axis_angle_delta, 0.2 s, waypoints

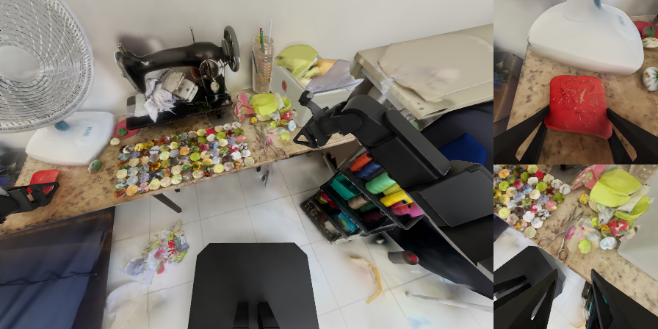R 557 -146 93, 33 44 -83, 78 -63 -2, 52. L 420 673 13, 78 11 -62, 13 -99 0, 76. Base. Camera 217 24 500, 50 0 -87, 0 -100 0

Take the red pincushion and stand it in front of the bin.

right position: -0.2 2.0 0.4; rotation: 0.47 -0.24 0.85 5.0; gripper: 6.2
left position: 0.1 -0.2 0.7; rotation: -0.95 -0.08 -0.29 0.5; gripper: 6.2
